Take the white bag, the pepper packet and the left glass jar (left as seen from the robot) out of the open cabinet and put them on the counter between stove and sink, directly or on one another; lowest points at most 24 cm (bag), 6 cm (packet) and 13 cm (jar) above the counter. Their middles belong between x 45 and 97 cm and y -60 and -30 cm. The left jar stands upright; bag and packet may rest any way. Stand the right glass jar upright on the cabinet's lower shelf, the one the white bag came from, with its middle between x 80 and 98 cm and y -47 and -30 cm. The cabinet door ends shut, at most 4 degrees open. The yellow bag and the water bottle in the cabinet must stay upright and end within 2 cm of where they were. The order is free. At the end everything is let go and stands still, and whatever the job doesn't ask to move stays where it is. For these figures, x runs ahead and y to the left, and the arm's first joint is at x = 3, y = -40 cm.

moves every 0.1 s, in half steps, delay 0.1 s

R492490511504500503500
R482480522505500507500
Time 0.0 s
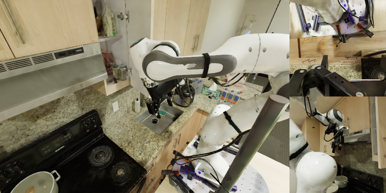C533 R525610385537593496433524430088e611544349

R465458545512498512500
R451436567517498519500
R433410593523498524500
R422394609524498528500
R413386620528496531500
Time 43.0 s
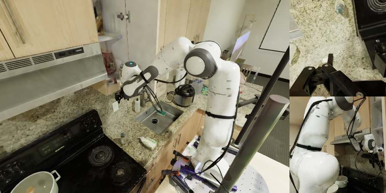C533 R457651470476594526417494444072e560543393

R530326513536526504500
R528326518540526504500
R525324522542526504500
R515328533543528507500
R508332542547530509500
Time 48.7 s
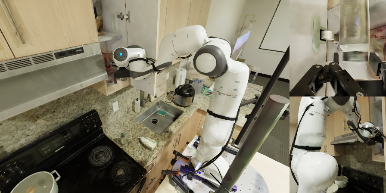C533 R457596503487551585401501485047e566540390

R496498501500500502460
R500498498500500500460
R503498496500500500460
R503490496500500500460
R503480496
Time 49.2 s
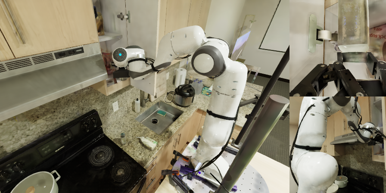C533 R456596504487550586401500485044e565541391

R501468496500496500490
R501454496500492500490
R501458496500492500490
R507464495
R511474494
R511480492
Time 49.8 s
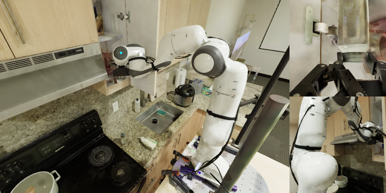C533 R455593505484549586402499482044e565540391

R509482491
R511482492
R509482491
R509488493
R507496495
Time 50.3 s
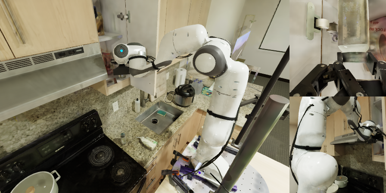C533 R455590504483550585402500481044e566540390

R507504497
R505510497
R505510497
R502506498
hold
